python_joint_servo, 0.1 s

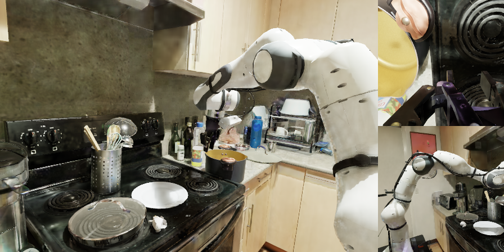R joints -20 26 -18 -91 9 129 -37, 599 -425 166, 17 -13 -98, 9 99 -12, 41. Camera 86 464 441, 57 -80 -17, -81 -59 6
arm.servo_j([-0.346, 0.457, -0.319, -1.593, 0.163, 2.250, -0.646])
arm.gripper.move(0.041)

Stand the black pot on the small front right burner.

arm.servo_j([-0.420, 0.562, -0.305, -1.437, 0.220, 2.190, -0.691])
arm.gripper.move(0.045)
